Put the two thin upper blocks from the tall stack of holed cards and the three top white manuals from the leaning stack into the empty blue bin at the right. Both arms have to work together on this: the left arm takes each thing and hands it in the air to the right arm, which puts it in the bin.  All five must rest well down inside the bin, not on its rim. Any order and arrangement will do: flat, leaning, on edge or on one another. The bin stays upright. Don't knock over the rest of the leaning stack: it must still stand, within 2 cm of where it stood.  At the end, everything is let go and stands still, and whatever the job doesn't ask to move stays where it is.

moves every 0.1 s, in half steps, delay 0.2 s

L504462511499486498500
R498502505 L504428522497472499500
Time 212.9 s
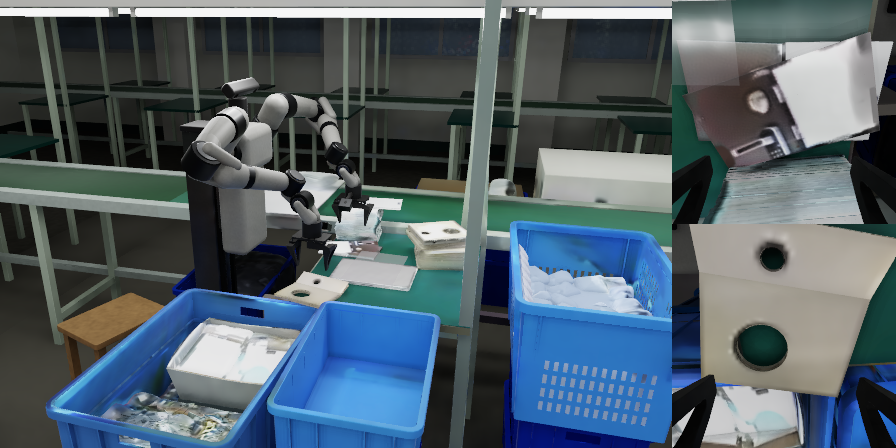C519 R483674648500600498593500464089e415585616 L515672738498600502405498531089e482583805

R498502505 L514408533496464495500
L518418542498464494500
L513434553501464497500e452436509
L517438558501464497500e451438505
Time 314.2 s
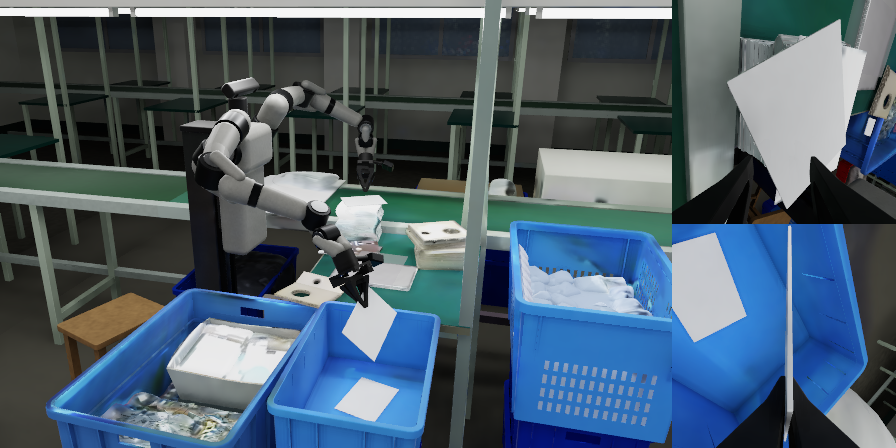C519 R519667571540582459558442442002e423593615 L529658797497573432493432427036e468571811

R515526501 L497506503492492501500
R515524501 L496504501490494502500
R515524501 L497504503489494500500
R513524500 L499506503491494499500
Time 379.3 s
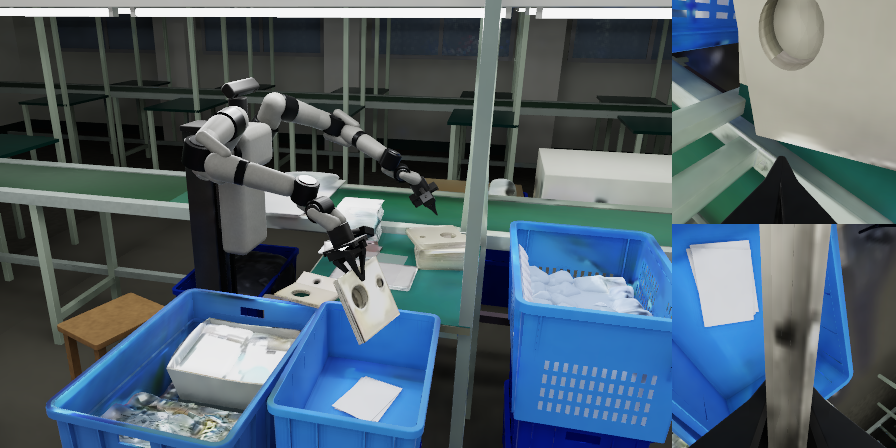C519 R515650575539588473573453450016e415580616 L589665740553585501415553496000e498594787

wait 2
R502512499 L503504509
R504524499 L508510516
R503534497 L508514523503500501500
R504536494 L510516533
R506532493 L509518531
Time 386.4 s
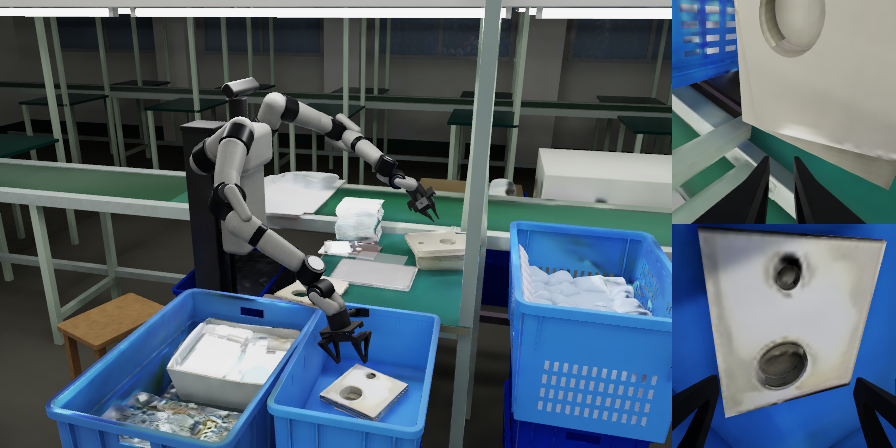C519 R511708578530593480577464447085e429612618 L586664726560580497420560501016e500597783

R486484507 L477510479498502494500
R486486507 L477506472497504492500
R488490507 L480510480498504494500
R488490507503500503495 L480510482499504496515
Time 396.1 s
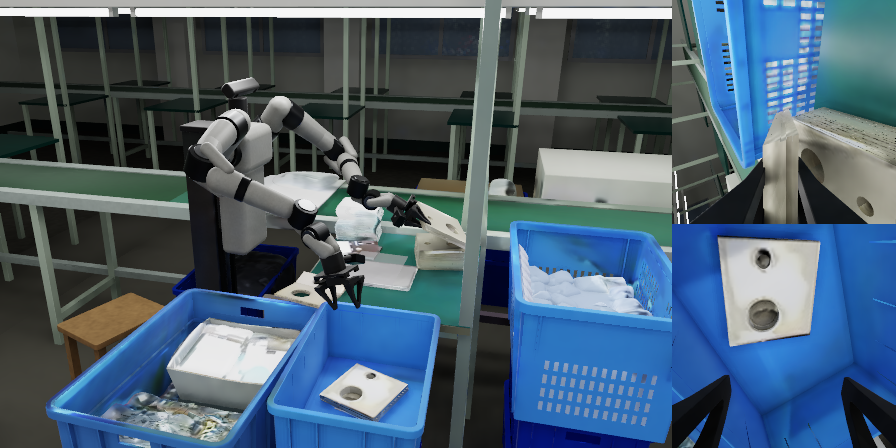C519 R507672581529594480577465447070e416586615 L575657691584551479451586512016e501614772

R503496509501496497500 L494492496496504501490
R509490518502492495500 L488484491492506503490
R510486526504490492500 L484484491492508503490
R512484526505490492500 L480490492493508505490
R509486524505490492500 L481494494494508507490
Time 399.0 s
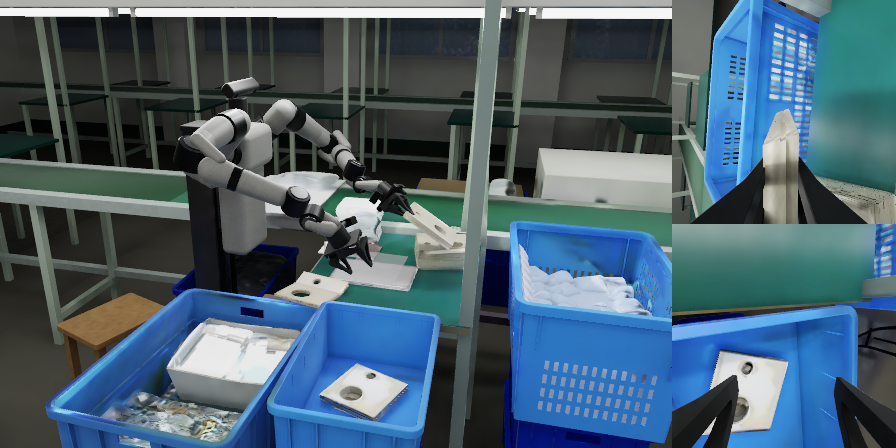C519 R518658612554583514582451471061e410581615 L559647682564546438445584506016e495612789

R514480520503490490500 L485506493494508507490
R515476524505490490500 L482504492492510507490
R516478526505490490500 L483506494492510507490
R516478526505490490500 L481506494492508507490
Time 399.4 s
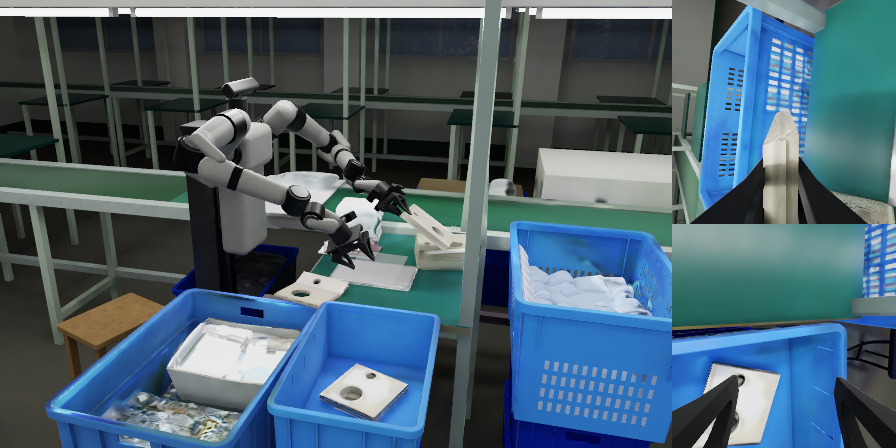C519 R520655616557580519582448474061e410581615 L557646681559545433444583506016e494612791

R516478526503490490500 L483506494491508505490
R511482519502492493500 L485506495495506504490
R512482521504492492495 L485506495496506506490
R515480522505490490495 L483504494494508507490
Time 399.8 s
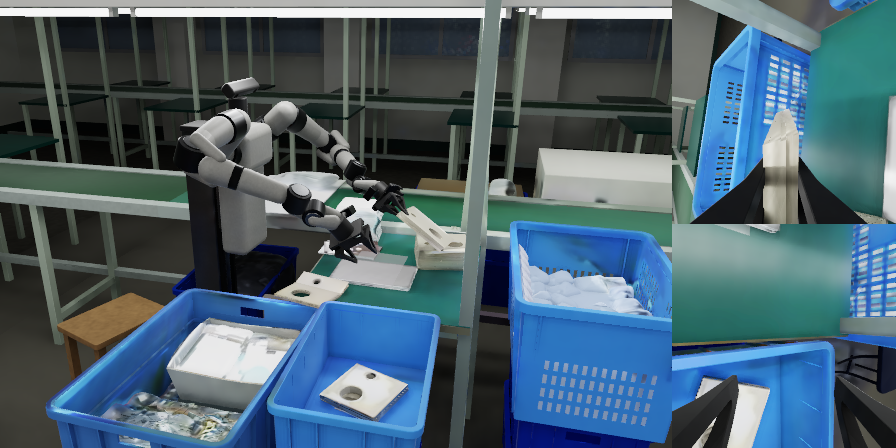C519 R522653620559577524581445478061e410581615 L554646680555543428443582505016e493613793

R517478528505488490500 L480504492492510507490
R515480529505490492500 L483506494492510507490
R514482527505490492500 L483506494492510507490
R515480529505490490500 L483506494492510507490
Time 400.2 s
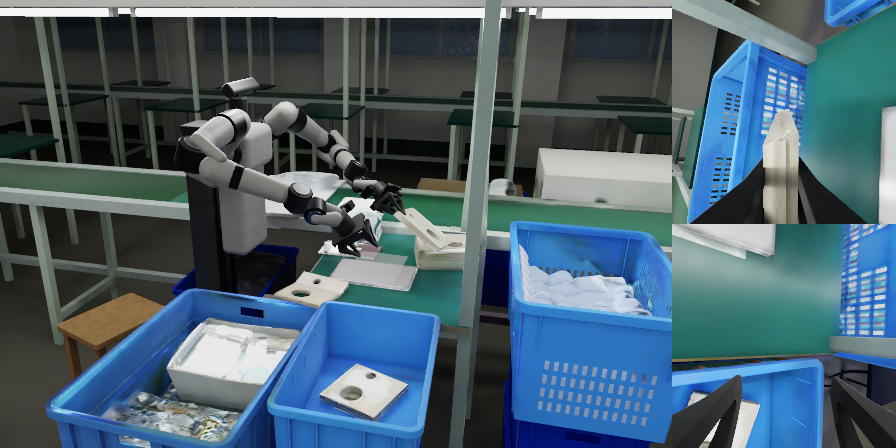C519 R524650625561574529579442481056e411581615 L552646679550541423442581505016e493613794

R511484519504492492500 L489508498494506507490
R511484519504492492500 L490508497496504506490
R513482523504490492500 L488506496494506507490
R514482527503490490500 L485506495492508507490
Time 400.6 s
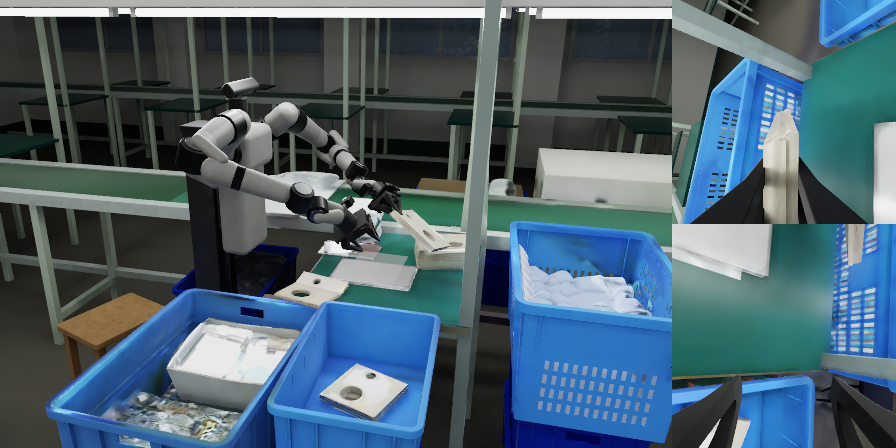C519 R525647629562570535578439484056e411582615 L549645677545538419441581505016e492613795

R514482527503490490500 L486508497492508507490
R514482527505490490500 L486508497493508509490
R514480527505488490500 L486508497493508509490
R512486515502492493500 L490508497496506506490
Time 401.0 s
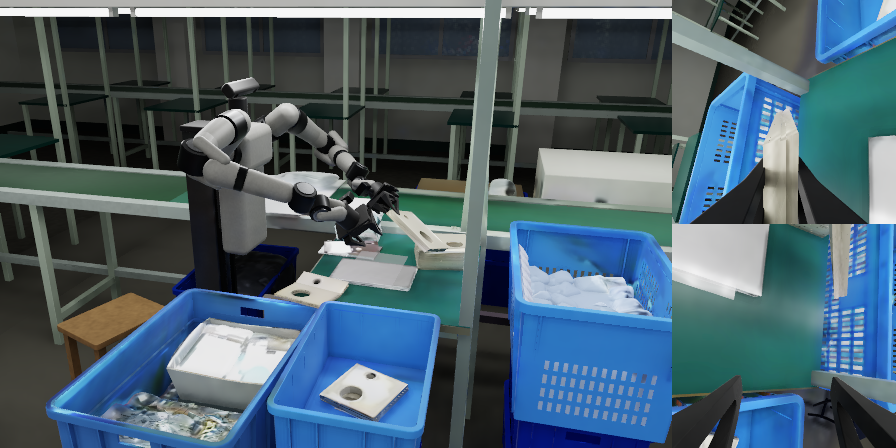C519 R527644635563566541576436486056e413583615 L546644676539535415440579505016e491614795

R513490517502492493500 L490508497496506506490
R515494518502492493500 L486508497494508507490
R516492522503490490500 L483508494493510509490
R519492523503488490500 L481508494493510509490
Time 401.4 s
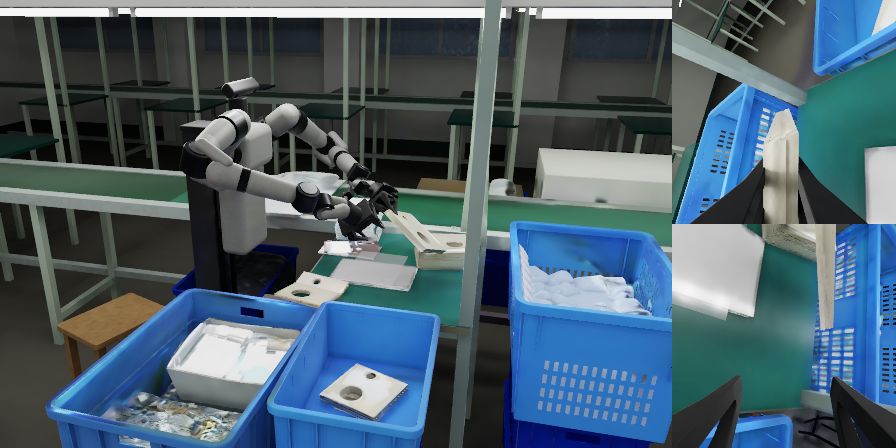C519 R529643640563562547574433489056e414585615 L544643675534531412439579504016e491615796

R518492521503490490500 L483508495493510509490
R515494518504492492500 L485508495494510507490
R515500518504492492500 L485508495494510507490
R520506514503492490500 L485506495495508508490
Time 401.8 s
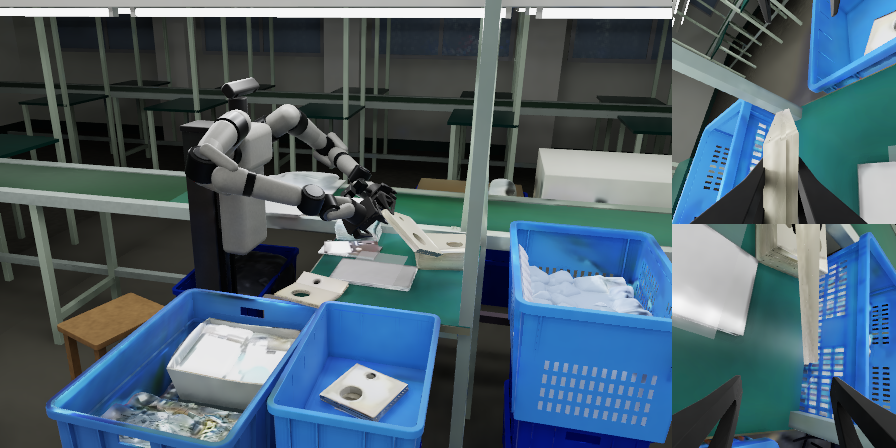C519 R532641644563558552571430492056e417588614 L542643674529528408438578505016e491616796

R521512516503490490500 L485506495493508509490
R521514518504490492500 L485504493492510507490
R521512516502492493500 L484504491492510507490
R519508517502492493500 L485504493495508508490
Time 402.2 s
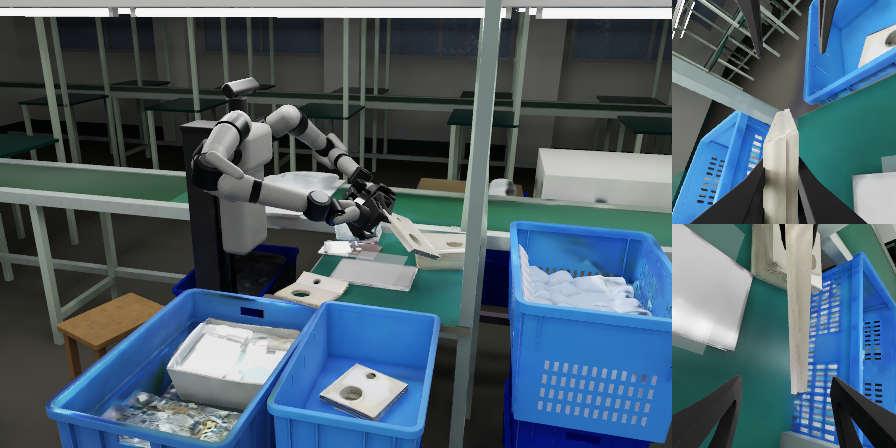C519 R535643648562554557568427494056e421592614 L540643674523525406437577505016e490617796

R517506513502494493500 L485504493495508508490
R516506509 L486500492496506506490
R514508508 L488500490498502505490
R515506505 L490500489
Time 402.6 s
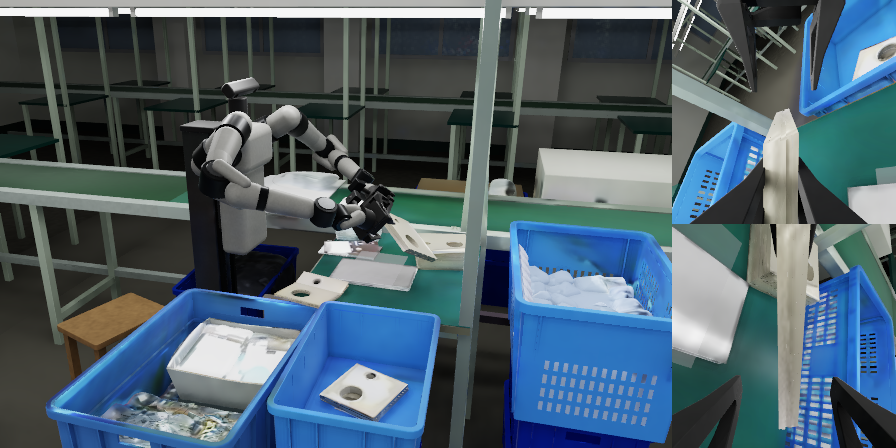C519 R538645652561551561566425496056e425597615 L538643673518523404436576506016e490618796

R514508503 L485498488
R513508501 L483494487498504505490
R513506500 L485494488
R511504496 L490496491
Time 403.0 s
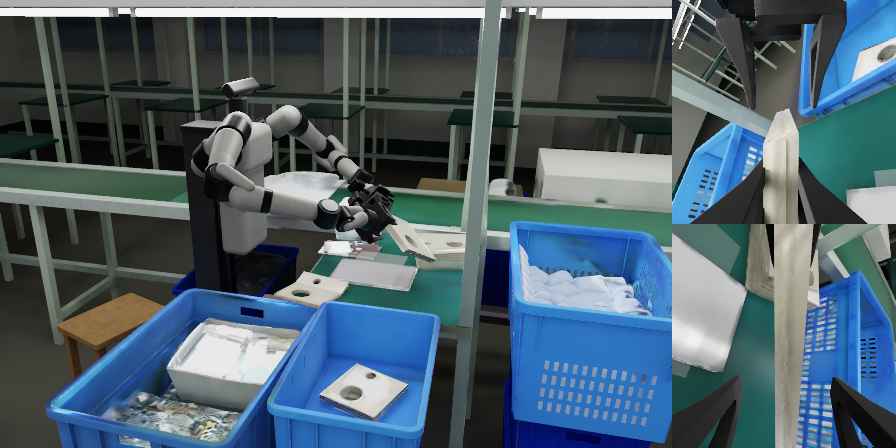C519 R540647655561550562566425496056e427599615 L537643672518523404435576506016e490618795

R511504496 L488496490
R509504497 L486496490
R510506498 L485496488
R512506498 L486498490
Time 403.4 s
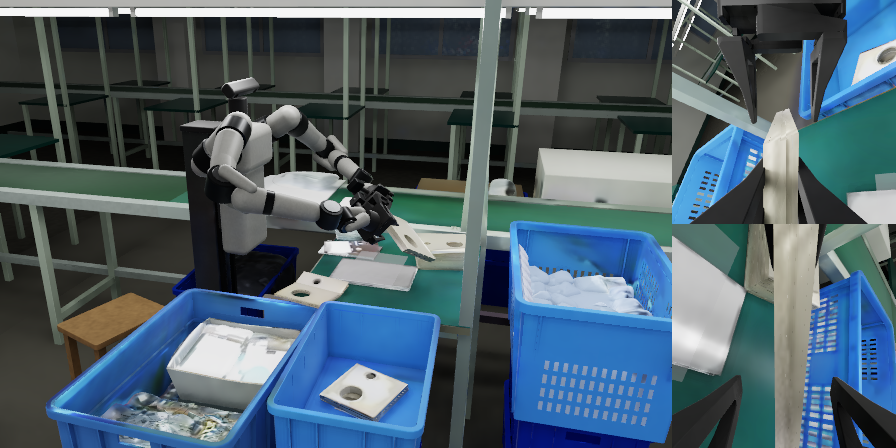C519 R541647656561550562566425496056e428601616 L536642671518523404435576506016e490618795

R512506498 L486498490
R512506498 L486496490
R509506497 L488494490
R510504498 L488494490
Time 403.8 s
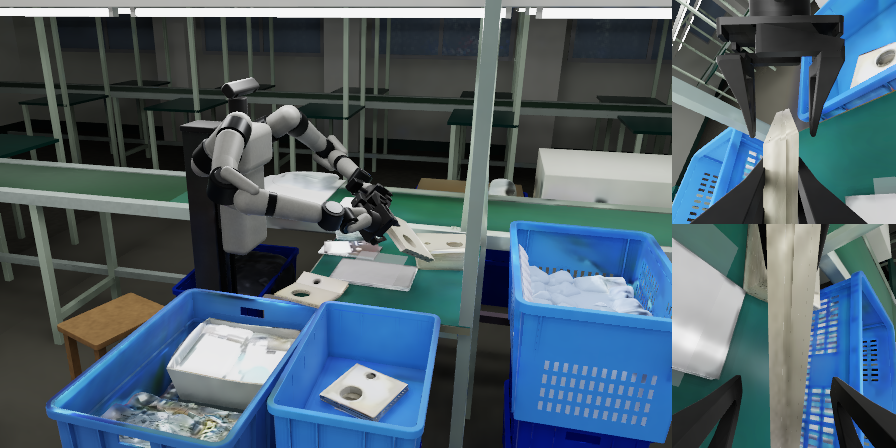C519 R542649657561550562566425496056e429602616 L536642671518523404435576506016e490618795

R512504498 L485496488
R512506498 L485496488
R509504495 L488496491
R505502492497502499460 L491498493
